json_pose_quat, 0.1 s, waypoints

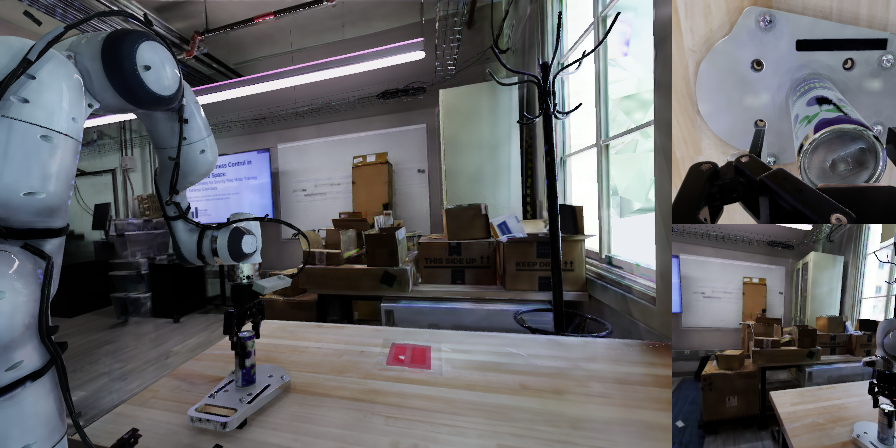R 465 -10 134, -9 0 -100, -100 1 9, 86. Camera -212 -494 473, 95 30 -4, 30 -95 -6
{"arm": {"position": [0.465, -0.010, 0.134], "rotation": [0.034, 0.703, -0.709, -0.033], "gripper": 0.086}}

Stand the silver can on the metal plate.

{"arm": {"position": [0.469, -0.011, 0.189], "rotation": [0.031, 0.702, -0.710, -0.031], "gripper": 0.087}}
